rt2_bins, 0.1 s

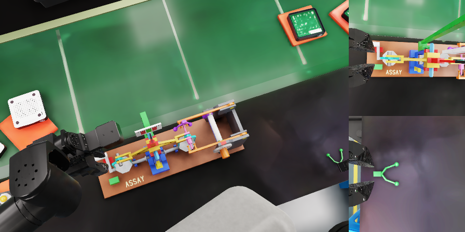R 157 -511 44, 1 -1 -100, 3 -100 1, 27. L 372 159 182, 0 -25 -97, -100 -2 0, 21. Camera 153 38 1142, 28 -9 -96, -32 -95 0

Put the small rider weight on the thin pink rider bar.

0 128 128 127 128 128 128 178 128 128 128 128 128 128 194
